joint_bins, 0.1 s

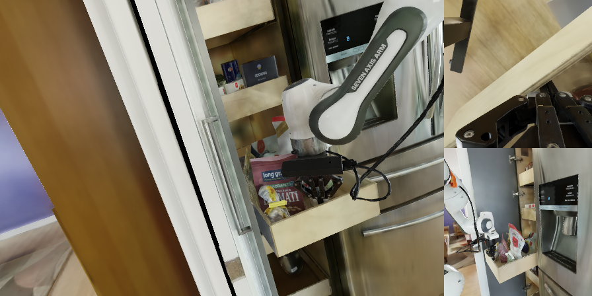R joints 3 -9 14 -146 2 138 86, 422 127 12, -1 -1 -100, 94 33 -2, 0. Camera 87 691 447, 74 -61 -29, -68 -68 -28

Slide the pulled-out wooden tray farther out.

129 126 129 127 129 128 129 0
